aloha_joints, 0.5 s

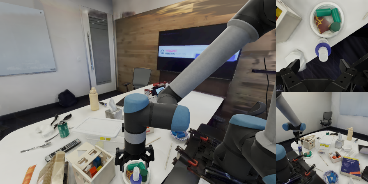R joints -151 -79 131 -142 -90 70, 301 323 211, 0 0 -100, -66 -75 0, 85. Camera 96 553 641, 61 -72 -34, -76 -65 2
[-2.631, -1.387, 2.293, -2.480, -1.569, 1.227, 1.00]

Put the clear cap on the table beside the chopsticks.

[-2.638, -1.386, 2.304, -2.488, -1.569, 1.220, 0.85]
